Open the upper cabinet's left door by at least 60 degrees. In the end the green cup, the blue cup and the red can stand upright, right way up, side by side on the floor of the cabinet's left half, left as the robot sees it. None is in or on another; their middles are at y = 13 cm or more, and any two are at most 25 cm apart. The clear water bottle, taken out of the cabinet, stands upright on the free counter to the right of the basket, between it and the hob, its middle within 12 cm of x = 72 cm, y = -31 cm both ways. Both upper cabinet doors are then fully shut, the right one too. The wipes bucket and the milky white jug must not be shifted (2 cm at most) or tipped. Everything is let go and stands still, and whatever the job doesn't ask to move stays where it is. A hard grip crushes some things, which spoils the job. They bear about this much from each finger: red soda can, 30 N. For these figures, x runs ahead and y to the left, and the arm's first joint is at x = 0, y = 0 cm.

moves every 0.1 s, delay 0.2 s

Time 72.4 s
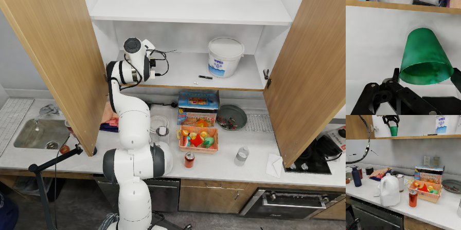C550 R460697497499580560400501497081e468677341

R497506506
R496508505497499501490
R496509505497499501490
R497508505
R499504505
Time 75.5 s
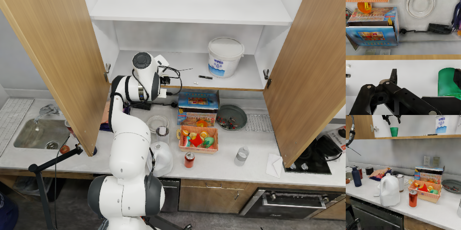C550 R480702459508584554401502512088e467663308

R479579498504510502500
R478576502504510502500
R479574505504510502500
R479574508504509502500
R477574511504509503500
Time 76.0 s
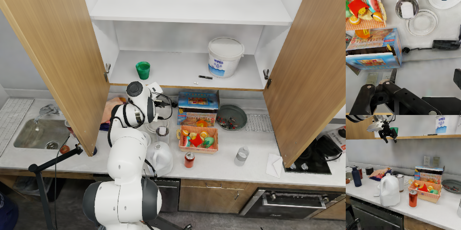C550 R473736455515586550403503524088e465663306

R474574513505509503500
R469573514506508504500
R465572515506507504500
R460572516506506504500
R456571516507506504500
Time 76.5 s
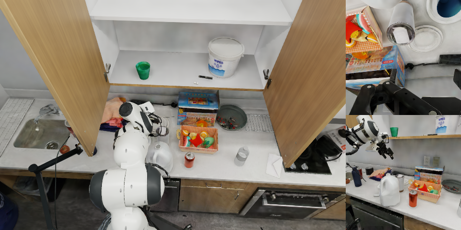C550 R465768454522585548406505533088e467666319

R451570517507505504500
R450569520508505504500
R455567523507504504500
R462567525506504504500
R475559527505504503500
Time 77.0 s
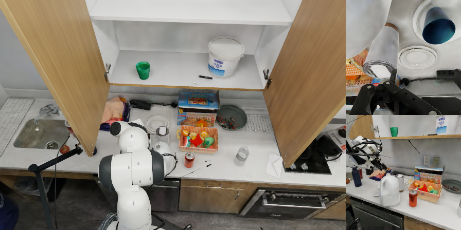C550 R450797452524583551407504538088e467674336

R486553528505504502500
R493537528504503502500
R497524526504503502500
R497510523504502501500
R496500520504502501500
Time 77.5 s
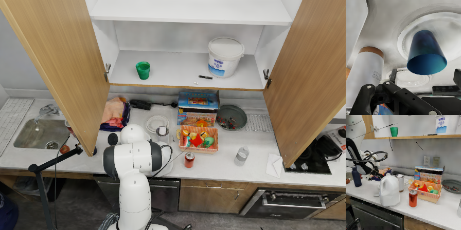C550 R445819455524582551408502540088e465684350

R495495517504501501500
R495493515503501501500
R496493514503501501500
R496493513503502501500
R496495511502501501500
